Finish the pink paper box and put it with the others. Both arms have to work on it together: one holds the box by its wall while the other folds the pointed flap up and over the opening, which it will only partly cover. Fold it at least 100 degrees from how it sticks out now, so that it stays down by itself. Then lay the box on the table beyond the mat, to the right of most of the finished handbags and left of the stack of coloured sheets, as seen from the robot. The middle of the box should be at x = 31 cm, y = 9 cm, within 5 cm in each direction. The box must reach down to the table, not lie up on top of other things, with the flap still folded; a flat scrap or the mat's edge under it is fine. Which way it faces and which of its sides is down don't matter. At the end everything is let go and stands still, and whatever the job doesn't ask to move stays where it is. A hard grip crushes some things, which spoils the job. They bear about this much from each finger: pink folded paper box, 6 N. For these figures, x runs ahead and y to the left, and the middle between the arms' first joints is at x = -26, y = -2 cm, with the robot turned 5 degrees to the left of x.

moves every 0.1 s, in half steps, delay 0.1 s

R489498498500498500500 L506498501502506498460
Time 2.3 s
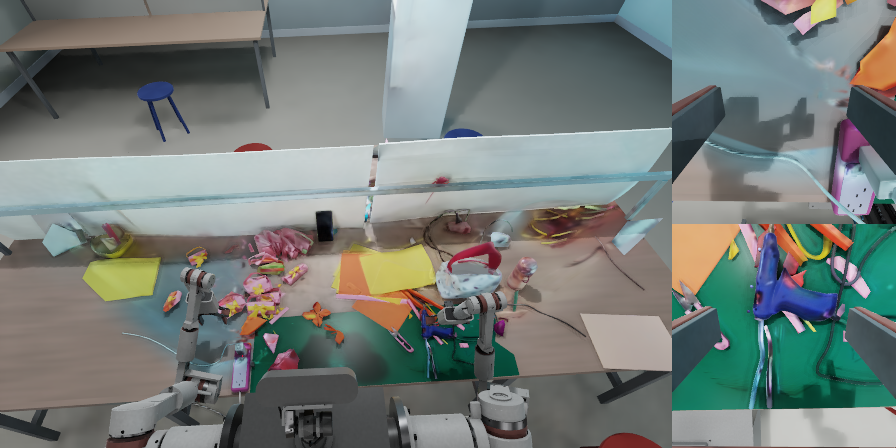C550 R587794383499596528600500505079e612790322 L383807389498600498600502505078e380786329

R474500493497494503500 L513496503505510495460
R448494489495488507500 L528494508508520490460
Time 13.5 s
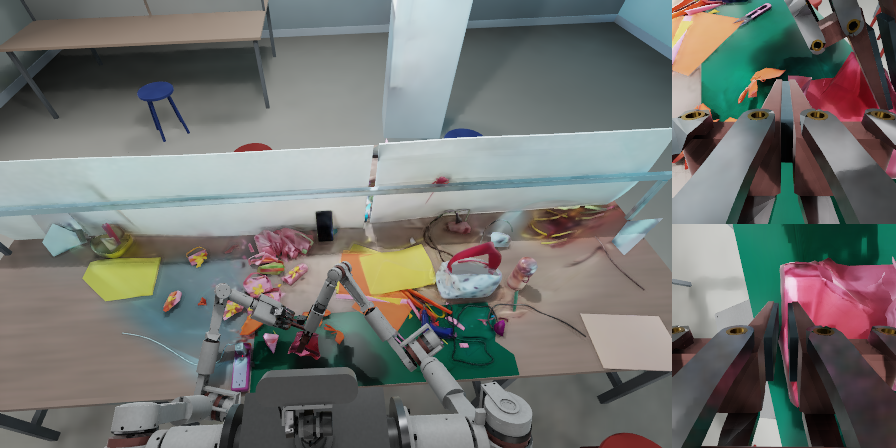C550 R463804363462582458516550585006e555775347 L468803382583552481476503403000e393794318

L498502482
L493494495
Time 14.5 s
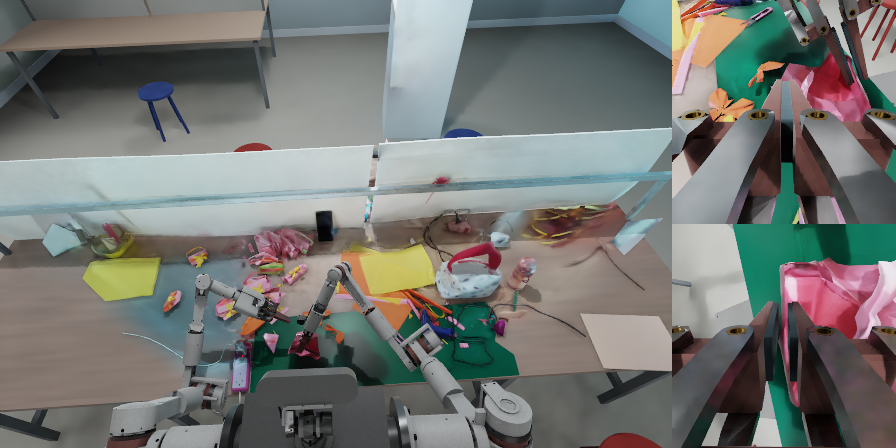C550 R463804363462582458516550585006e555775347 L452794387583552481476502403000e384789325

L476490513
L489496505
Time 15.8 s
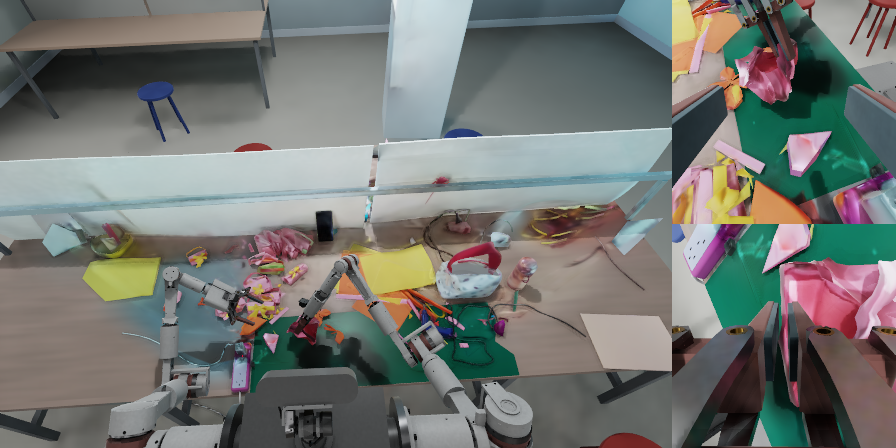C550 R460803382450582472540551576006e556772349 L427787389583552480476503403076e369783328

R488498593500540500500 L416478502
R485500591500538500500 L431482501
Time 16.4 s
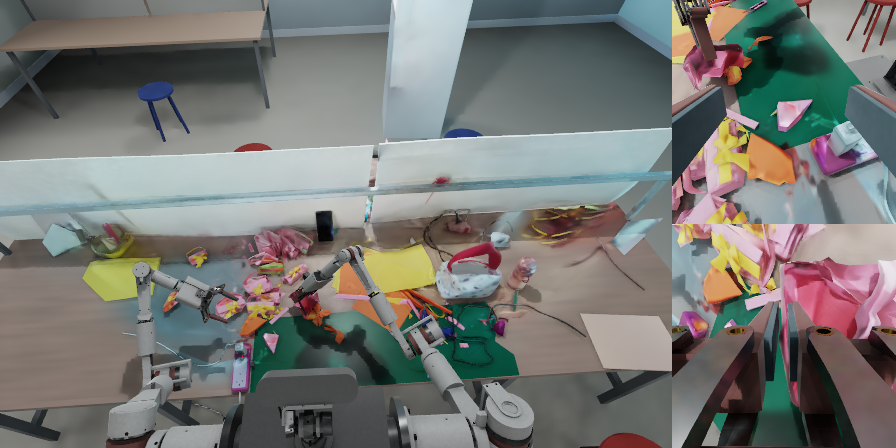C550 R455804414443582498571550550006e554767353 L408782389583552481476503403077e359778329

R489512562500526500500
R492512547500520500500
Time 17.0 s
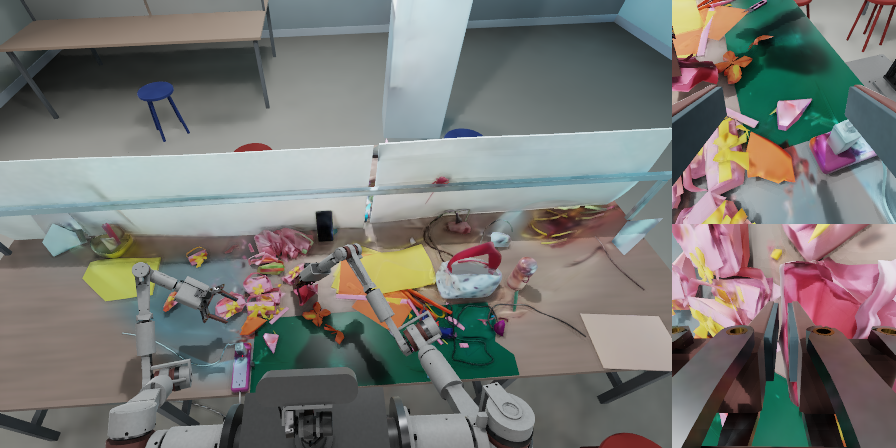C550 R453808429444582510579550534006e552765355 L407782389583552481476503403077e358778329

R500520498
R500518498
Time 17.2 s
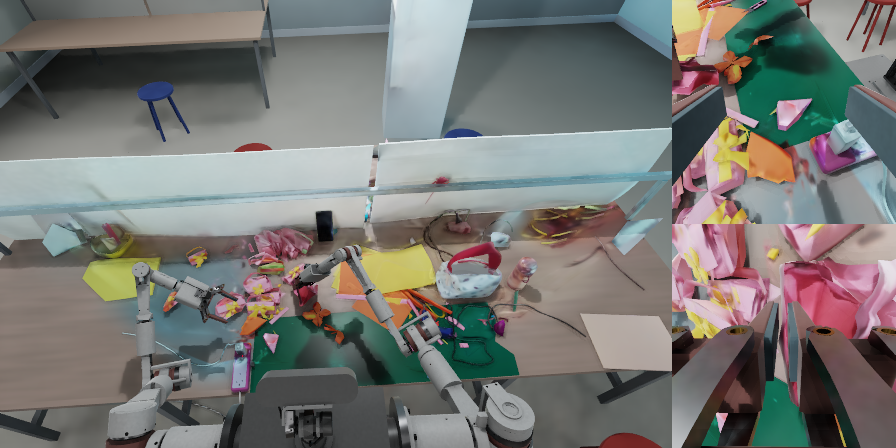C550 R453810429444582510579551534006e552765354 L407782389583552481476503403077e358778329

R500510500
hold
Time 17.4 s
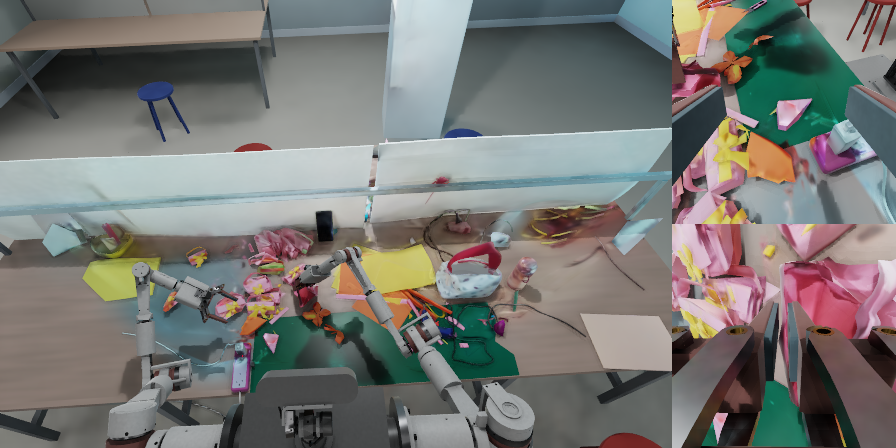C550 R453811429444582510579551534006e552766354 L407782389583552481476503403077e358778329

hold
hold
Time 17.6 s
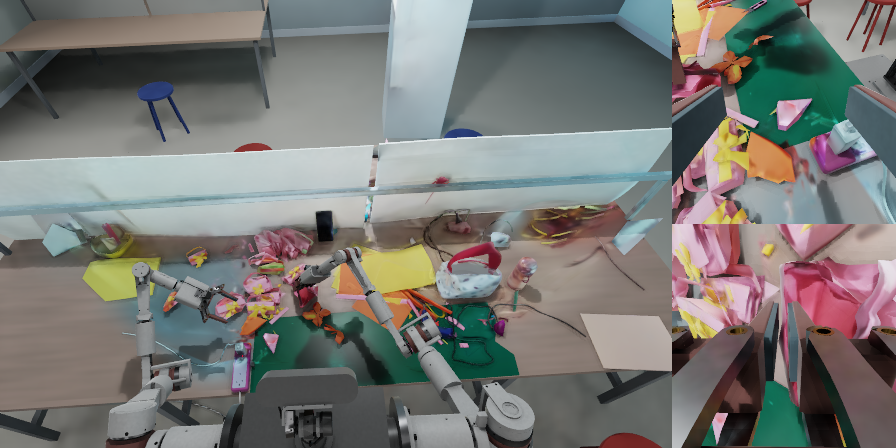C550 R453812429444582510579551534006e552766354 L407782389583552481476503403077e358778329

R500500500500500500516
R500500500500500500517
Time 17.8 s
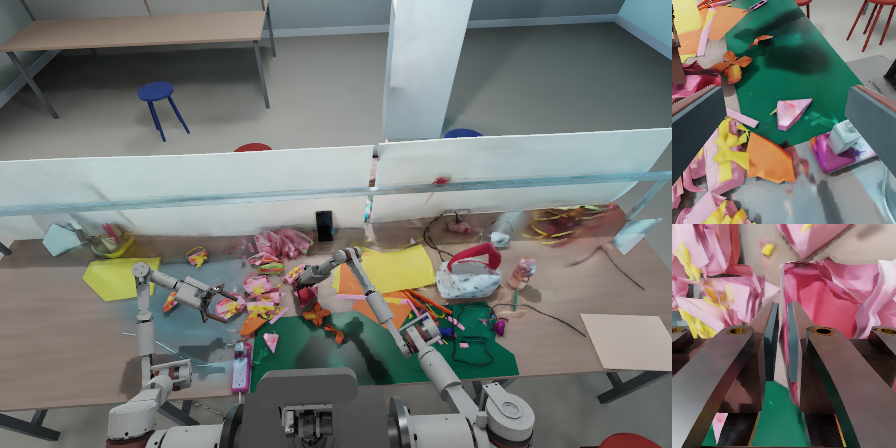C550 R453812429444582510579551534008e552766354 L407782389583552481476503403077e358778329

R500500500500500500512
hold
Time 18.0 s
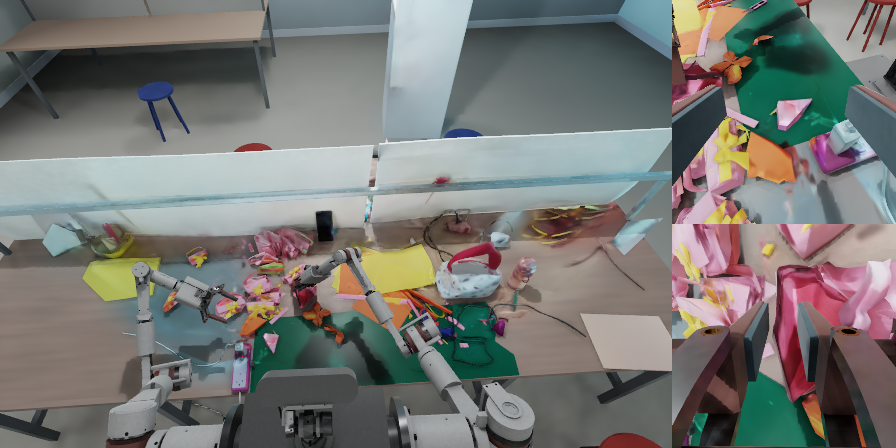C550 R453812429444582510579551534021e552766354 L407782389583552481476503403077e358778329

hold
hold
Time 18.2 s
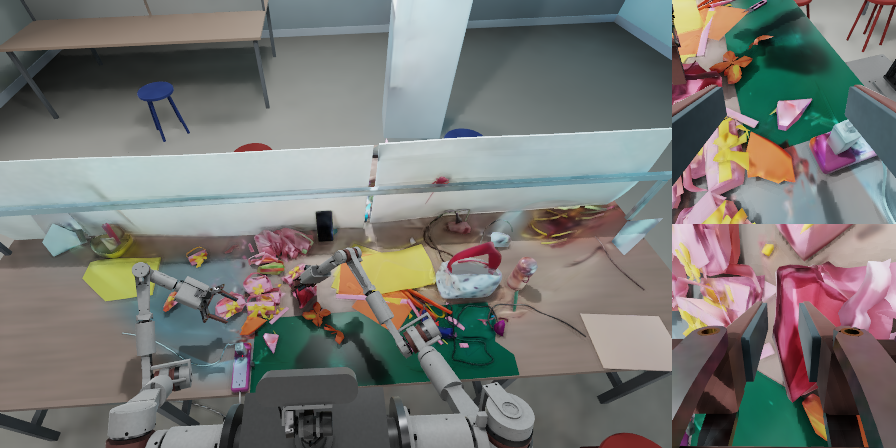C550 R453812429444582510579551534022e552766354 L407782389583552481476503403077e358778329

hold
R506492499
R510486498
R520470498
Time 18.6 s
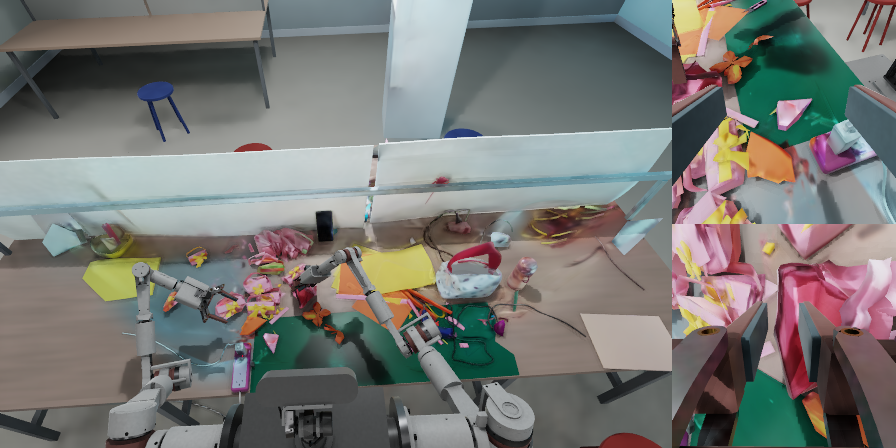C550 R453811428444582510579550534022e552766354 L407782389583552481476503403077e358778329

R528458496
R528448498500500502540
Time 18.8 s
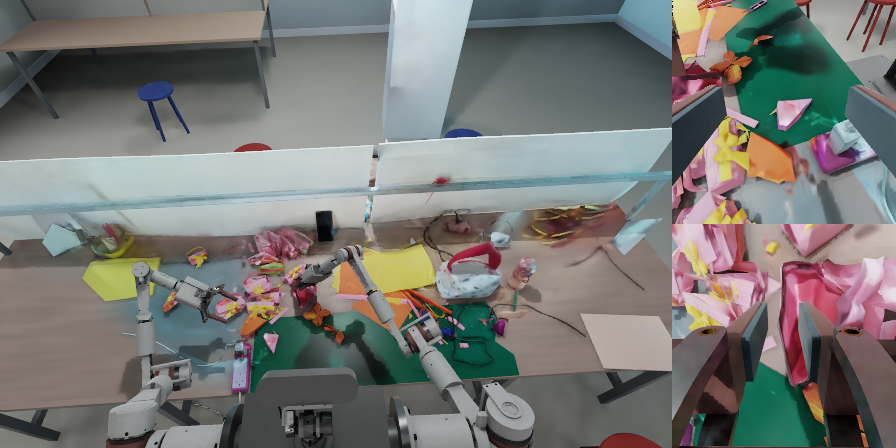C550 R455807428444582509579550534022e553766354 L407782389583552481476503403077e358778329

R526442498500500502540
R524440499500500500540
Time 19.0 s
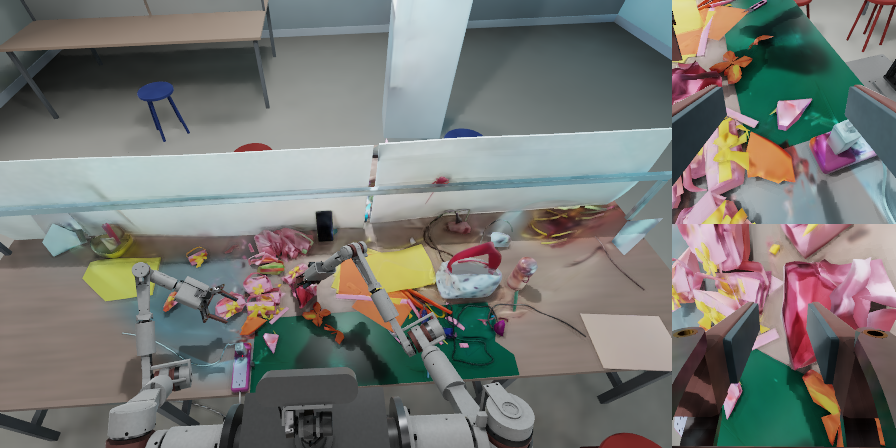C550 R458802427443582509579551534043e555766355 L407782389583552481476503403077e358778329

R524438499500500500526
R516456500500500500514
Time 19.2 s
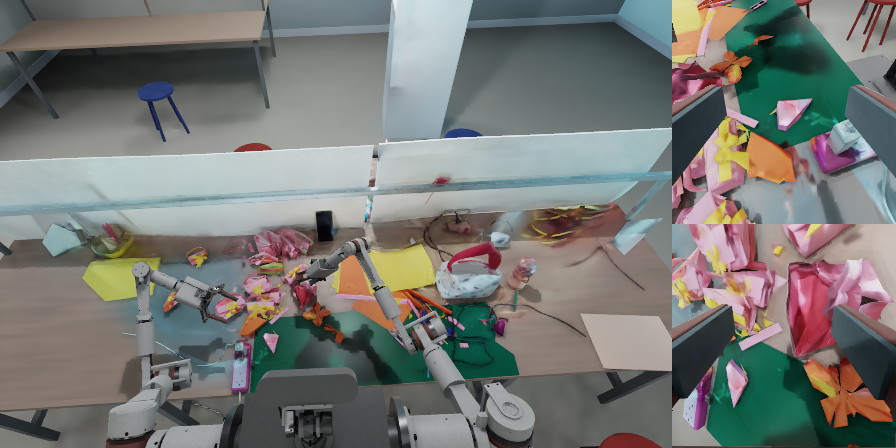C550 R461796426444582508579551534069e557765356 L407782389583552481476503403077e358778329

R509476502502500500505
R504488501
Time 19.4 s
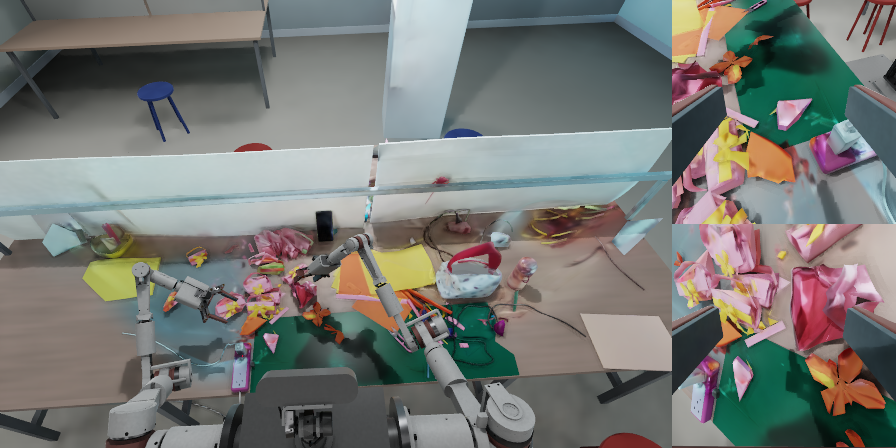C550 R462792426443582509579551534078e557764357 L407782389583552481476503403077e358778329

R502496500
hold
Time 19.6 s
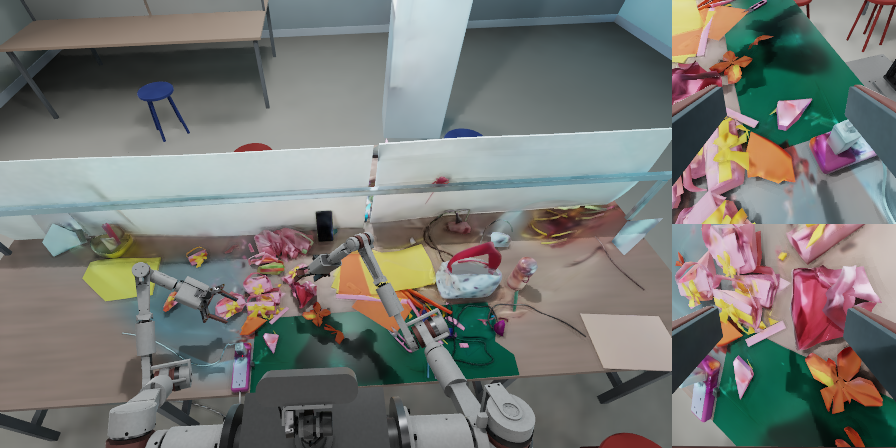C550 R463791426443582509579551534078e558764358 L407782389583552481476503403077e358778329

hold
hold
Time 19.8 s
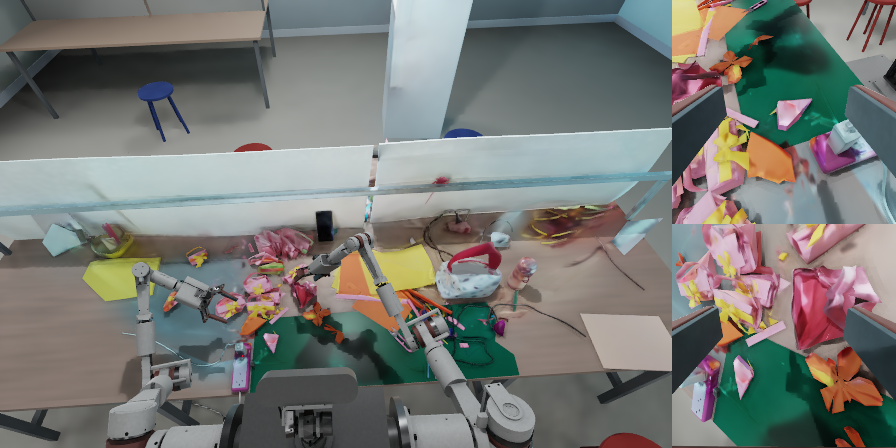C550 R463791426443582509579551534078e558764358 L407782389583552481476503403077e358778329

hold
hold
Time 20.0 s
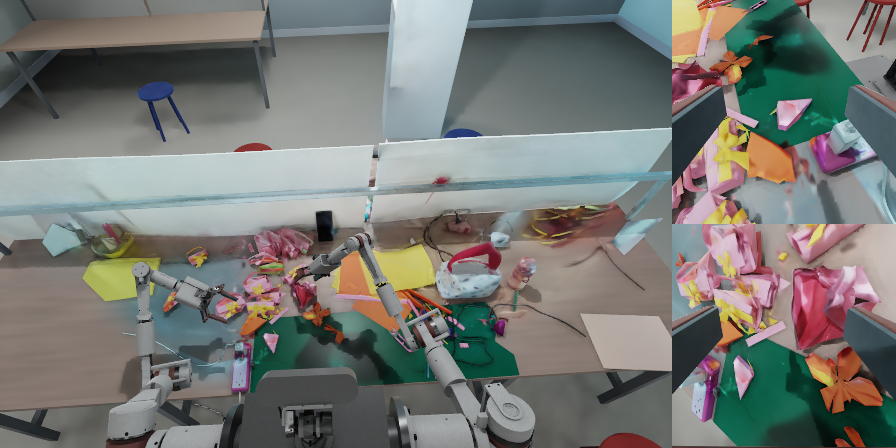C550 R463791426443582509579551534078e558764358 L407782389583552481476503403077e358778329

hold
hold
